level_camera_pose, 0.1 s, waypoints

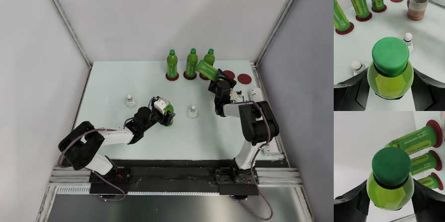R 256 772 677, 25 21 94, -35 93 -11, 66. L -11 807 482, 68 20 70, 72 2 -70, 66. Camera 939, -2 86 51, 100 2 0
R564693419525521594465593489066 L497702370568520570572502430066

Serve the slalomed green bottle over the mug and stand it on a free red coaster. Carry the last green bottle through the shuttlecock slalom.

R565693419528521594466594489024 L497705370568521570572500430024
